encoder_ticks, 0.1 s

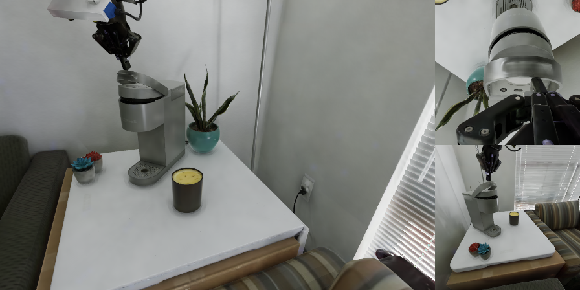R joints 9 28 8 -89 -3 137 1, 748 214 376, 33 11 -94, -28 96 2, 0. Camera 327 -349 478, 76 47 -44, 55 -84 6
2152,2365,2138,1041,2014,3610,2056,0

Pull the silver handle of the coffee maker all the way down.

2153,2348,2131,1017,2005,3615,2063,0
